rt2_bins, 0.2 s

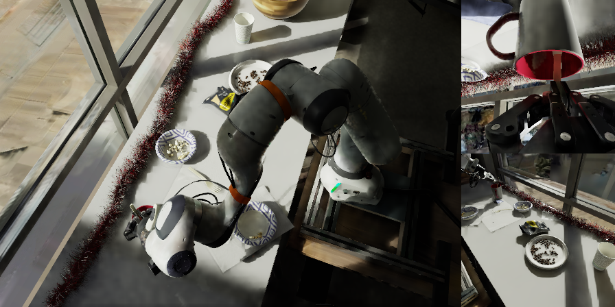R 558 429 136, 67 -38 -64, 50 87 0, 9. Camera 163 713 1179, 17 -48 -86, -94 -35 1

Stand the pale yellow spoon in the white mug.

0 129 129 128 129 127 128 158
